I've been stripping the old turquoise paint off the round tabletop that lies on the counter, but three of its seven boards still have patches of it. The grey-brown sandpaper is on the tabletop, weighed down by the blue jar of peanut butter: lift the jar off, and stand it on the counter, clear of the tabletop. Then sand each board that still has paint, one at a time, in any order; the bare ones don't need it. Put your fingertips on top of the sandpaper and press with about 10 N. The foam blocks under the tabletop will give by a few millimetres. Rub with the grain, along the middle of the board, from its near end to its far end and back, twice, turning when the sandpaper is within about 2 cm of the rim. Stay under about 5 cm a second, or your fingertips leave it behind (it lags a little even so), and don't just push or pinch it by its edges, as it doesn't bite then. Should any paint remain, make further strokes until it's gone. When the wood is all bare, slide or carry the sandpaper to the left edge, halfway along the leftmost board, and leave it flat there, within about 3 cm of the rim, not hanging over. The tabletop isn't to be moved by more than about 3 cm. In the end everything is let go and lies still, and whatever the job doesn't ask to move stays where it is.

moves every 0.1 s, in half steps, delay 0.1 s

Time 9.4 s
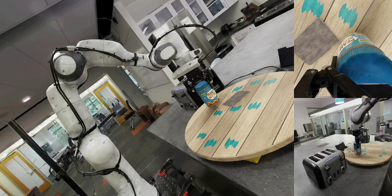C508 R539570443498600501417498555076e437454410

R403474540499506494490
R406474538499506494490
R405474539499506494490
R406476540499506494490
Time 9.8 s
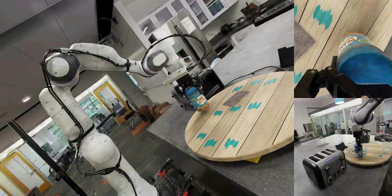C508 R527570450498600501417498555076e430451407

R409476538499506494490
R409476538499506494490
R409476538499506494490
R412476536499506494490
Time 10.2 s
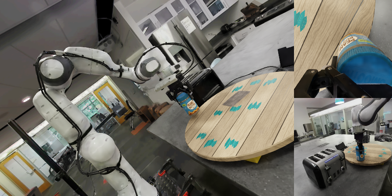C508 R512570458498600500417498556076e423449404

R412478536499506494490
R412478539500506493490
R415478537500506493490
R413482538500506493490
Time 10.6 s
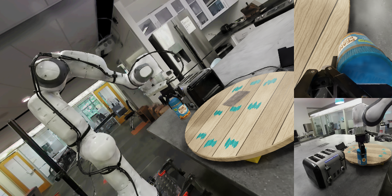C508 R500571465498600500417498556076e417448402

R413486538501506495490
R419490535501506495490
R434514529501506495490
R450534522501506495490
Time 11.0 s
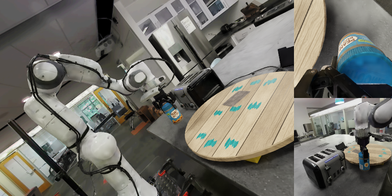C508 R488573472499600500417499555076e414448401

R468532512500506496490
R482536505501506497490
R494534506501506497490
R500532504501506497490
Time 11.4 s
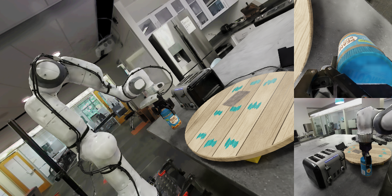C508 R484579472500600500416500555076e415448403

R501522506501506497490
R501518506501506497490
R501512506501506497490
R501508506501506497490
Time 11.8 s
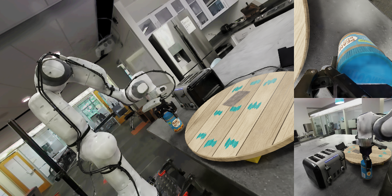C508 R484585472500600500416500555076e418448406

R501502506501506497490
R501500506501506497490
R501502506501506497490
R500504504501506497490
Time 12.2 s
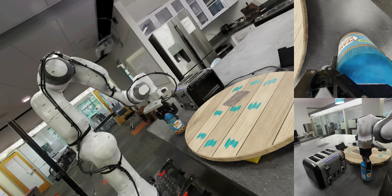C508 R484588472500600500416500555076e419449408

R500506504501506497490
R500500504501506497490
R500494504501506497490
R499494503501506497490
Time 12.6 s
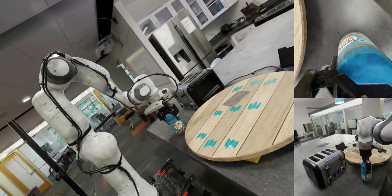C508 R484590473500600500416500555076e420449409

R499494503501506497490
R499494503501506497490
R499494503
R498494501
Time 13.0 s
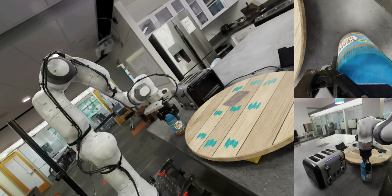C508 R484590473500600501418500557076e420449409

R500494500
R501494497
R501494497
R501494497
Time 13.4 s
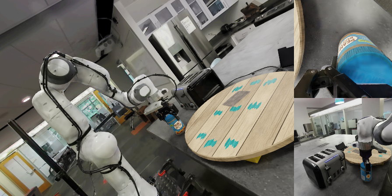C508 R484590473501600500418501557076e420449409

R501494497
R500494500
R500496500
hold
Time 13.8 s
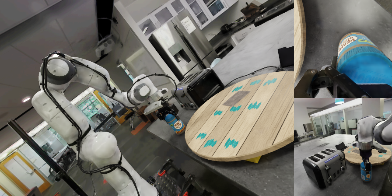C508 R484589473501600500418501557076e420449408

hold
hold
hold
hold
R500500500499500503514
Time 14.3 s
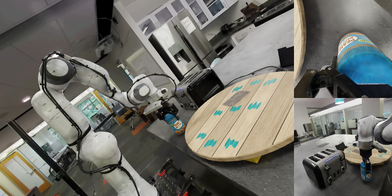C508 R484589473501600501418501557076e420449408

R500500500499500503512
R500500500499500503512
R499502498499500503506
R498506497
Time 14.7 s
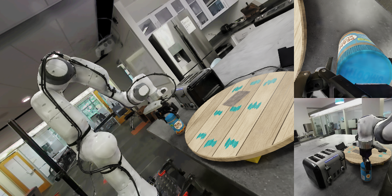C508 R484588473502600501418501557088e419449407

R496508498
R496508498
R497508499
R500508500
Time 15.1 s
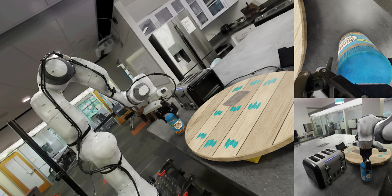C508 R484588473501600500418501557088e419449407

R501506502
R501504502
R504460502
R504418502
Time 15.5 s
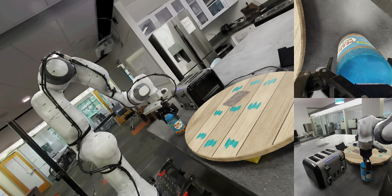C508 R483589473500600500418500558088e418449407

R507378500
R509350495
R527374478502486496460
R545408462502472496460
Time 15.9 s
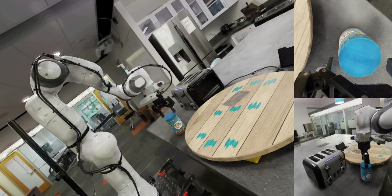C508 R485572474499600500417500556085e414448401

R566456446501462497460
R581488440499458498460
R575502446498462497460
R579508448496462498460
